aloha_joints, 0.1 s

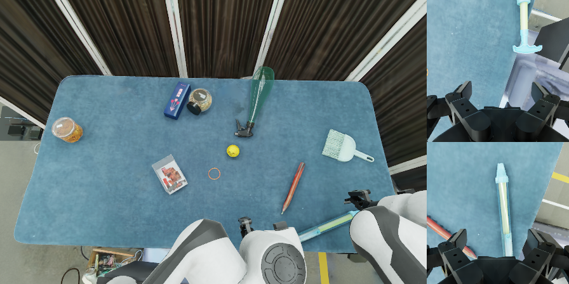R joints -7 -21 -26 -161 -12 142 3, 314 -434 157, 1 2 -100, -94 -34 -2, 85. L joints -10 -16 -52 -150 -16 140 -24, 211 -121 168, 4 1 -100, -94 -34 -4, 85. Camera 243 -11 870, 35 2 -94, 10 -100 1
[-0.180, -0.271, -0.915, -2.617, -0.280, 2.443, -0.427, 1.00, -0.125, -0.362, -0.454, -2.808, -0.217, 2.472, 0.053, 1.00]

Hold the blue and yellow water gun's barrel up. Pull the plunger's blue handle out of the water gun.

[-0.089, -0.049, -1.031, -2.530, -0.086, 2.505, -0.649, 1.00, -0.124, -0.262, -0.494, -2.796, -0.228, 2.551, -0.020, 1.00]
